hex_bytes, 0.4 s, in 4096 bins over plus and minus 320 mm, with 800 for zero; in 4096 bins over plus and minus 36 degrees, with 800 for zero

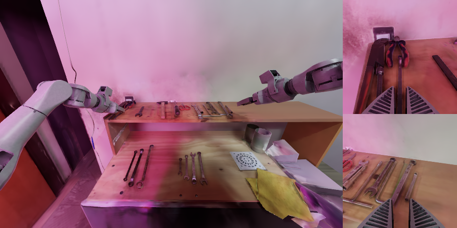R 383 236 650, -21 55 81, 97 1 25, 27. L -324 311 747, 13 54 83, 99 0 -15, 18. Base. Camera 611, 0 41 91, 100 1 0

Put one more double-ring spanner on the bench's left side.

800800800800800800C588017FF8027FF80A805FFF800800800
